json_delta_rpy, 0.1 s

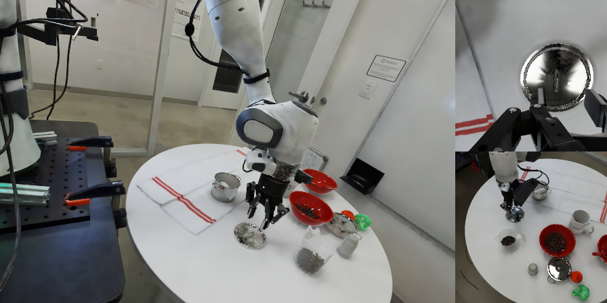R 561 -183 64, 0 0 -100, 21 -98 0, 46. Camera 132 -523 490, 55 72 -42, 84 -48 26

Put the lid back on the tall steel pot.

{"arm": {"position": {"x": 0.5, "y": 0.6, "z": -10.6}}}
